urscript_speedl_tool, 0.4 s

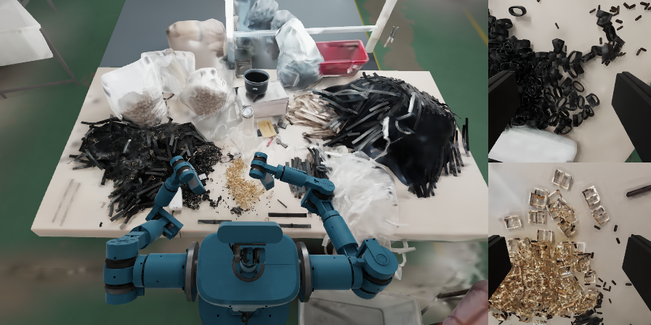R 119 1273 639, 13 99 9, 48 2 -88, 72. L -206 1261 608, 19 98 10, 47 0 -88, 60. Camera 1396, 1 86 51, 100 -1 0

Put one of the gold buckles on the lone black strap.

speedl(in_tool([0.035, -0.005, 0.002, 0.01, 0.11, -0.09]), a=5) # right
rq_move(0) # right
speedl(in_tool([0.000, 0.000, 0.000, 0.00, 0.00, 0.00]), a=5) # left
rq_move(43) # left
